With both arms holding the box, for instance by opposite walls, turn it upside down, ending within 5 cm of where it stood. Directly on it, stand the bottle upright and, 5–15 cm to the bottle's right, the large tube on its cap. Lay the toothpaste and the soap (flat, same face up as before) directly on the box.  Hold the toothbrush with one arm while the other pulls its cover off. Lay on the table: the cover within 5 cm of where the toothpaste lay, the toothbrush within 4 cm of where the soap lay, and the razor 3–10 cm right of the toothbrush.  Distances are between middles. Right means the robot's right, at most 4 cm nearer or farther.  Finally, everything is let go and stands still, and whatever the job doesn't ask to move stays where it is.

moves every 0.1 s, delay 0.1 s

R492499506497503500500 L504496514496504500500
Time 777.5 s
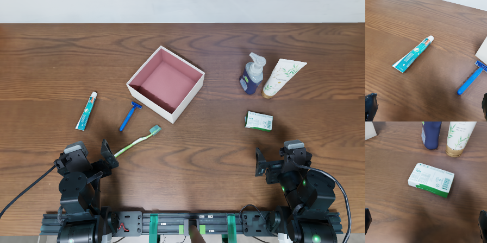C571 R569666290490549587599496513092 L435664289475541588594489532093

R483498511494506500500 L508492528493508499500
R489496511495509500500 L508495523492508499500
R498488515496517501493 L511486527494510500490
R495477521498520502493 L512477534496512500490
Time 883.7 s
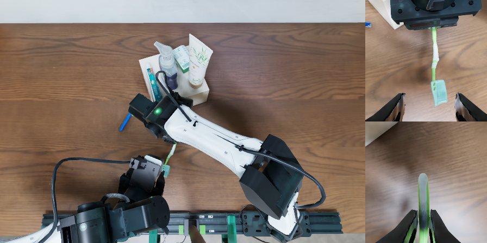C571 R500676305516597521595491470009 L484655271527569567593499464045

R499466516509506507491 L503510502499502503500
R499466515508505507492 L500509501499501504500
R498466515508504507492 L499508500500501504500
R498466514508504507492 L498507500500500503500
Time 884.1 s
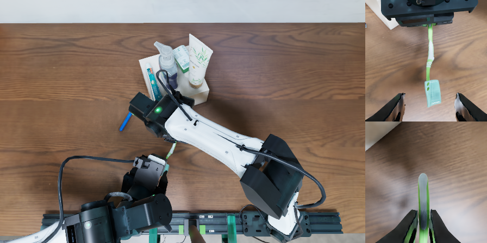C571 R500675306516596521594492467009 L485656271527570566593499463045

R497466514508504507491 L498506500
R497470512507503506491 L498506501
R498480508505502504491 L498506501
R500493503 L499504501
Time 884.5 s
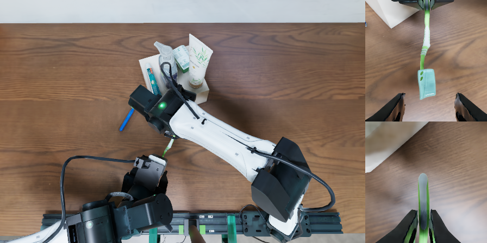C571 R499667309511596527593500464009 L485657271526571566593500463045

L499502501
R501502500
R501502500
R500502500
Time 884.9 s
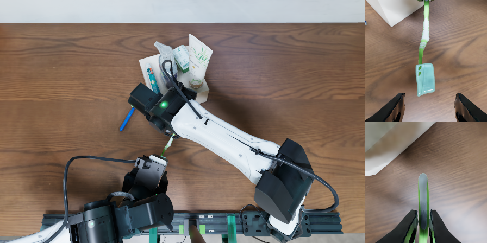C571 R499667309511595528593500464009 L485657271526571566593501462045

R500502500
R499502499
R500502499
R499502500
R499502500
R500502500
R500502499 L499510502500497500500
R499502499 L499520504500495500500
R500502499 L500525509499495501500
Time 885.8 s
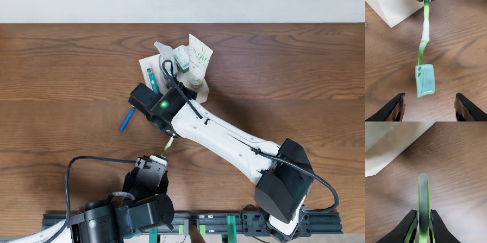C571 R499667309511595528593500464009 L485660272525570567593502463045

L502523514499496500500
L503520515
L504520512498502502500
R500502499 L504515505497503503500
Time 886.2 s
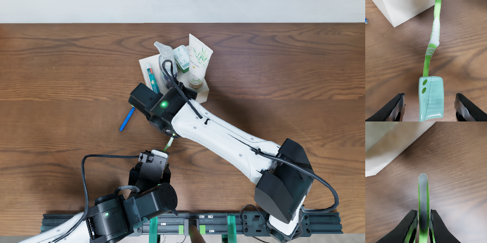C571 R499667309511595528593500464009 L486666278521568570595500470045

L503509499497504503500
L503504496497504501492
L503502497498503499492
L503502497498502499484
